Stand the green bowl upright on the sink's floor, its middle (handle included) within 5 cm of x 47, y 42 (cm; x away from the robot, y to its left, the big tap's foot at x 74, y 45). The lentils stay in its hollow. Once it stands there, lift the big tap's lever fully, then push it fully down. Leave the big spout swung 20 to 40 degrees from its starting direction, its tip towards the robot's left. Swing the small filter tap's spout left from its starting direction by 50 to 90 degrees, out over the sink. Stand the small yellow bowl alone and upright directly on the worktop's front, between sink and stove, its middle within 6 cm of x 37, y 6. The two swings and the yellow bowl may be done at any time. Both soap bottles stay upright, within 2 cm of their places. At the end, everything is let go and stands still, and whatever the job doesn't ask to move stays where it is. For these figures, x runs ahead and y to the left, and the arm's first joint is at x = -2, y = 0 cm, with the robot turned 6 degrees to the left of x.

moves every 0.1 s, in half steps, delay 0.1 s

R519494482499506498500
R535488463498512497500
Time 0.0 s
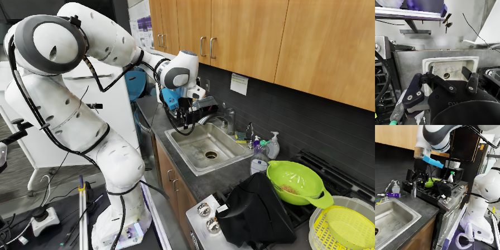C529 R486610453485598515460480590088e419508359

R570478429497524492490
R595470399495534489490
R612464375494540487487
R618464361491544487494
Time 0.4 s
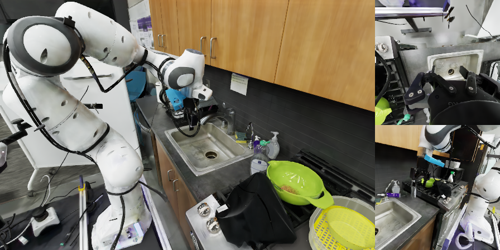C529 R496608445490598516470482594077e417508358

R616468355491546487490
R613472355490548490494
R614480356490548490490
R617484360490548490494
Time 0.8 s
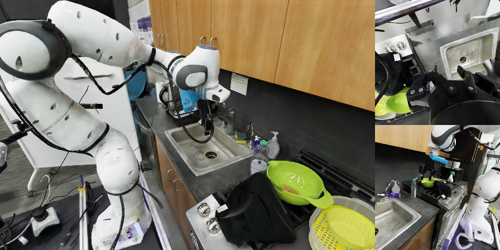C529 R515604425499599514491486599065e414509359

R624490364491546487491
R630494368491546487495
R636504370491544487491
R640512372490544490500
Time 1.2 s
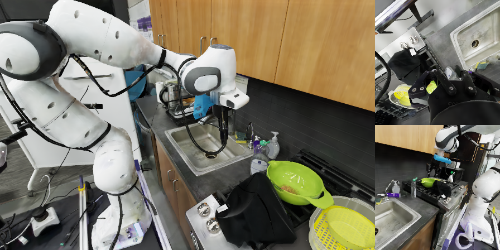C529 R532603404509599510513488598054e415509362

R643524373491542491493
R646530373491542491500
R647542375493540493494
R646548378491538494500
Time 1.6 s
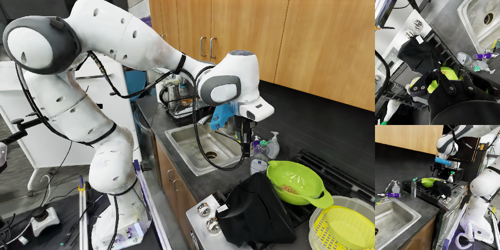C529 R551606385517598505533489594046e426507365

R637554392492532496500
R628556403492526496500
R605550424493520497500
R588542438494516499500
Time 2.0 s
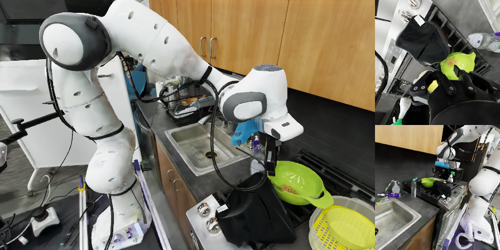C529 R568614369521598500547490588045e443506367

R561524462496510498500
R542510476496506498500
R525500487
R518494490
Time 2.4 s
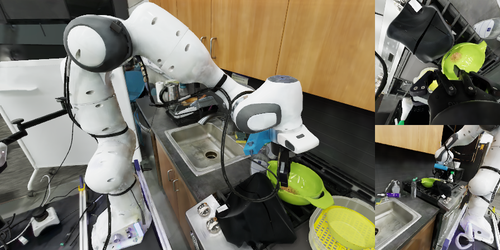C529 R575619364521598498551490585045e453507367

R513492491
R513494491
R510496490
R507500493
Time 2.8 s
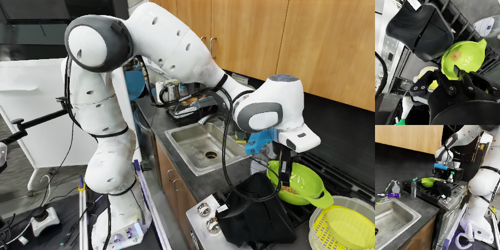C529 R576618364522598498552491585045e453507367

R504502495
hold
hold
hold
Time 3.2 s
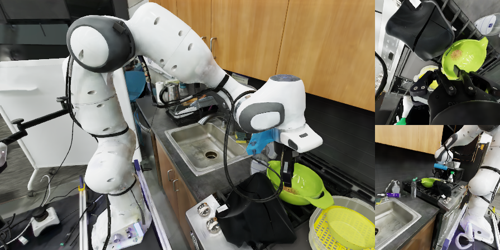C529 R577618363522598497552491585045e454508367

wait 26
R500522497501502502500
R503544493504506502500
R507574493504508502500
R513598491506510501500
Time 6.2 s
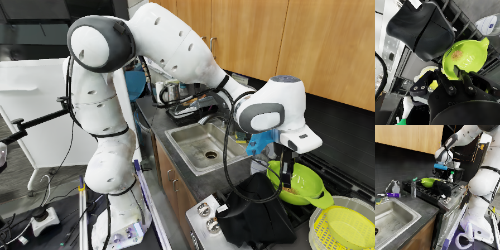C529 R576620363520598497553492585045e455508367

R521598495506508498500
R523590498507508495500
R524568500507506495500
R522552499504504495500
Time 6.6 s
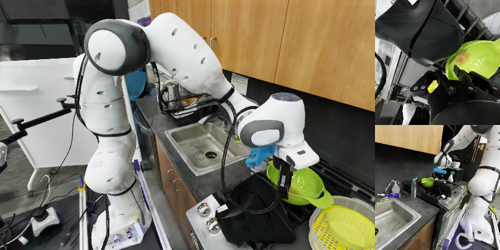C529 R577632362519598497555492583045e462510368

R517532500504502495460
R517520500504502495460
R516512501504502495460
R516508501504502495469
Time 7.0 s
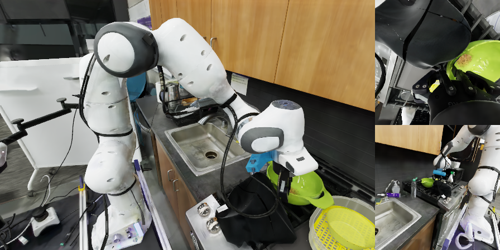C529 R577636362518598497556492583026e465511368

R516508501504502495478
R516508501504502495488
R513510501504502495495
R510506500
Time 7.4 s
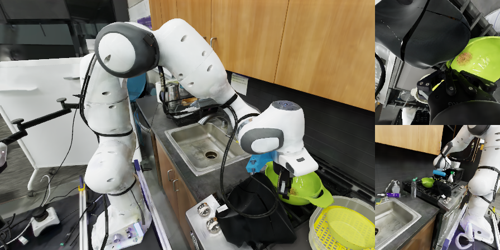C529 R578636362520598498557490582004e466511368

R506504498
hold
hold
hold
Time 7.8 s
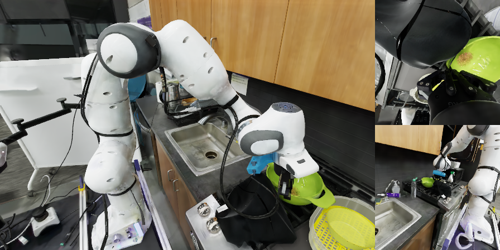C529 R579637362521598499557489582004e467511368

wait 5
R498478501
R497454502
R483406514
R468360525
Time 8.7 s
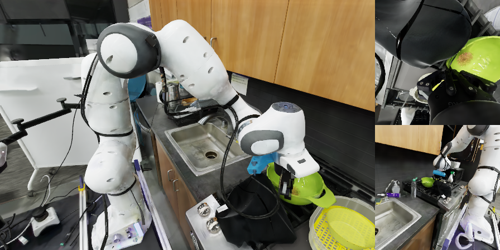C529 R580635362522598499556488582004e464511368

R445338541
R427332553
R423362554
R423394547
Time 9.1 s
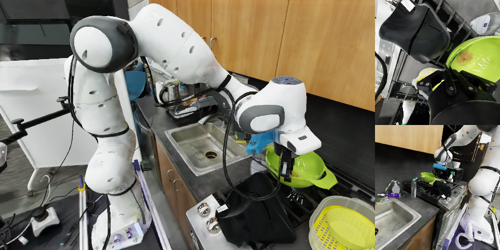C529 R577617367522598501555487582004e454508367

R437438529495502503496
R452468512495504503496
R465486502493504505496
R473492500493504505496
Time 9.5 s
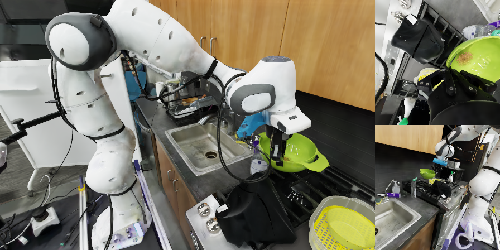C529 R571608372522598502555486583004e444506367

R476490500494504502496
R478488501494504502496
R480486502
R482488503
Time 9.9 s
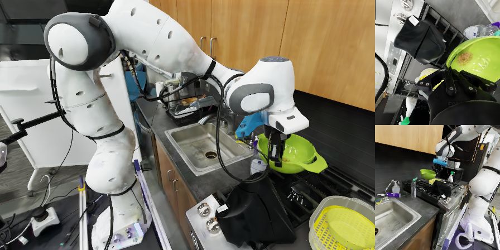C529 R570607371521598499556489582004e443506367

R488490501
R494496499
hold
R503504500
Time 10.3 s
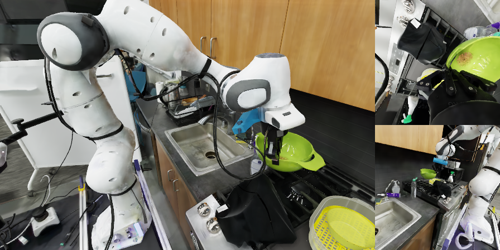C529 R568606372521598498556489582004e440506367

R504504499
R504504499
R504502499
R504502499
R504502499
R506502501
R504502499
R482494513500496500496
R458486527500492500496
R419478555500482500496
R379470575500476500496
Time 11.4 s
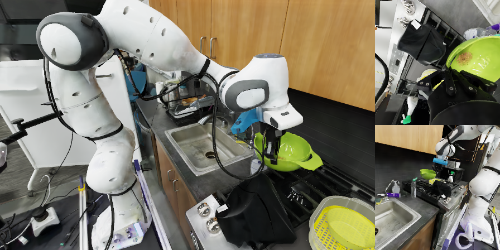C529 R566606374520598499555490583004e438506367

R354476595499468498496
R341484604500464497496
R345508613500462497496
R355530617502460496496
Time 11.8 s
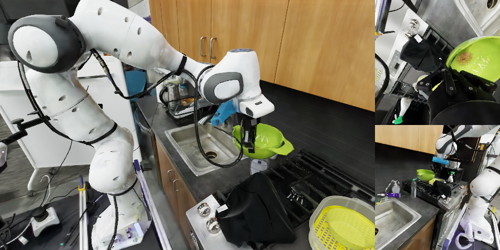C529 R549604388520598500543491590004e424507365

R378560622503460498496
R400580626505460497496
R429602625505462497496
R450616623506464498496
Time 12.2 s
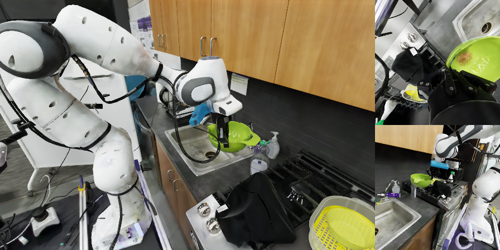C529 R532612407520598502525493597004e415509363

R468626622504466499496
R484634624506468501496
R491640626504472502496
R495644628505474504496
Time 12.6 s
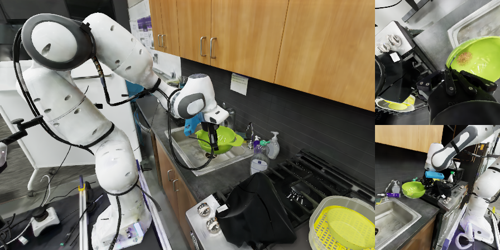C529 R525629425522597506507492599004e426507367

R497642632502474503496
R502638638502476503496
R502632643504478502496
R503630644505480504496
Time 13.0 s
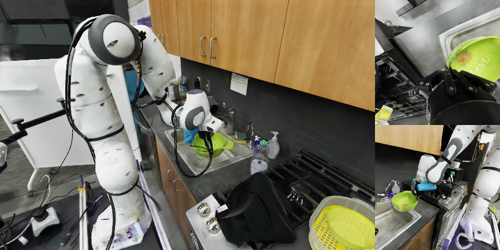C529 R522649442520598508492493599004e448508380

R496628647505484504496
R491626651505486504496
R483624654504488502496
R479622654503488500496
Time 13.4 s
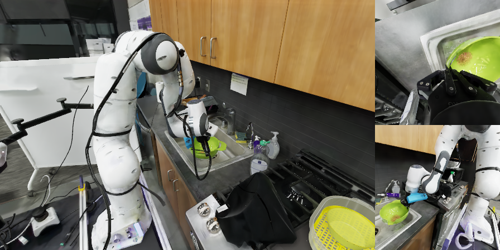C529 R518666462518598511483492598004e467517394

R478618640503490500496
R481616626503492498496
R491600595
R501588570
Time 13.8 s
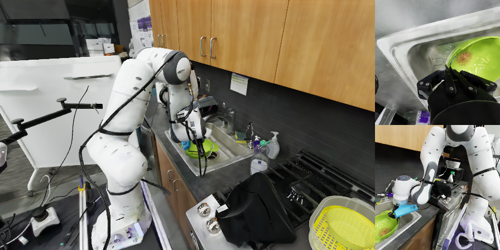C529 R512683480516598511477493597004e474530411

R509566545
R515548528
R517528520
R515512514
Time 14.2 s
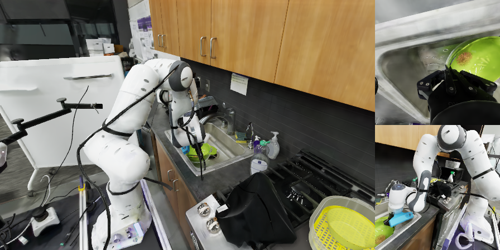C529 R511693486517598511477493597004e475539420

R510506510
R506506508
R506506508
R506506508
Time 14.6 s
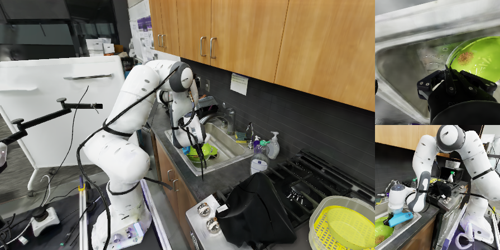C529 R512693487517598512477493597004e475540421

R505504507
R502504506
R500502503
hold
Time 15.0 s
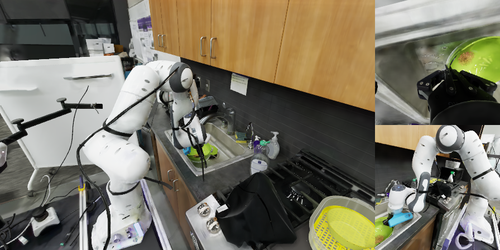C529 R513694487518598513477491597004e475540421

hold
hold
hold
R499502498498500501536
R499502498498500501536
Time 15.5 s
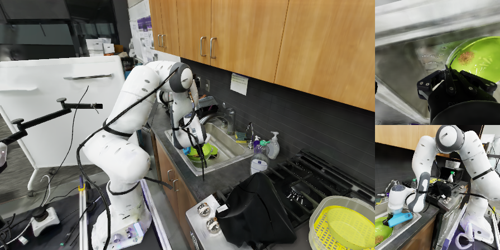C529 R513694488518598513477491597005e475540422

R499500498498500501533
R500498500500500500524
R500496500500500500515
R501496502500500500506
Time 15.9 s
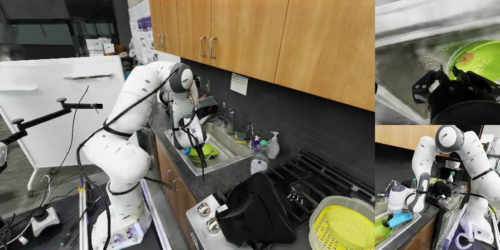C529 R512695487518598513477492597037e475541422

R500496500
R500496500
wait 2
R499496498
R500496497
R500496497
R499476496
R498454494
R497412485500498497500
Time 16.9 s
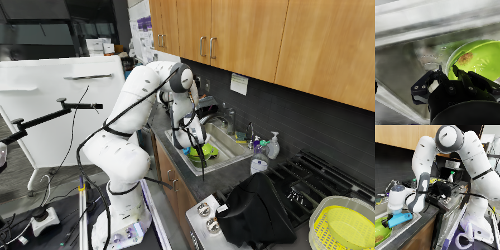C529 R512694488518598513477491597040e475540421

R494378475500498493500
R494346460501496487500
R493326451501494480500
R499316454502490472500
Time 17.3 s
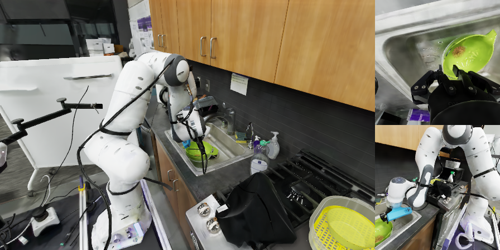C529 R514678489522596516476489596040e471531414

R506314459505488465500
R518322480507490458500
R529332499511490456500
R541348530513490452500
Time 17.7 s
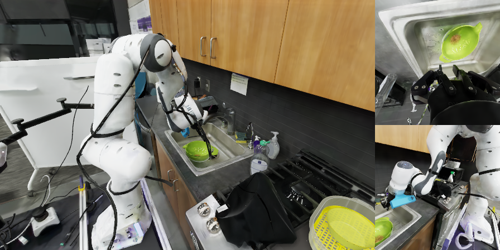C529 R518651488538590522467491594040e459517402

R551360552513490452500
R562374581514490451500
R570384603514488454500
R573400618515488455500
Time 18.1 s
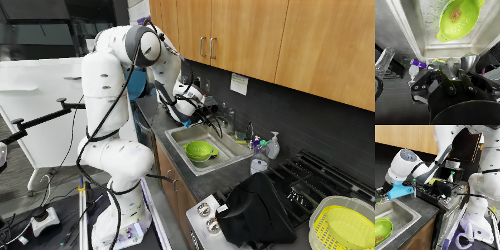C529 R525629496557576531459494591040e453512395

R573412625512488458500
R566434622511490463500
R558452618508490470500
R544472601506492477500
